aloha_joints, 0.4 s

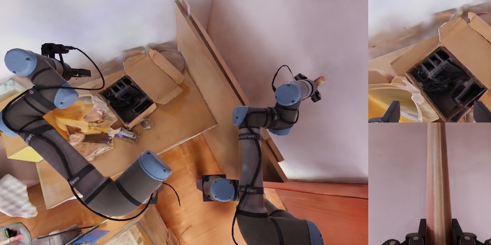R joints -96 -75 -103 -51 43 -141, 437 -602 1324, 38 -75 -54, 90 44 1, 31. L joints -46 -88 -77 -85 73 41, 539 449 1294, 46 1 -89, 0 -100 -1, 87. Camera 70 -1 1995, 30 -3 -95, -4 -100 2
[-0.794, -1.530, -1.347, -1.484, 1.270, 0.710, 0.99, -1.683, -1.301, -1.798, -0.886, 0.757, -2.453, 0.36]

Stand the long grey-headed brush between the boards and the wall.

[-0.794, -1.530, -1.347, -1.484, 1.270, 0.710, 0.99, -1.542, -1.533, -1.587, -0.999, 0.669, -2.282, 0.00]
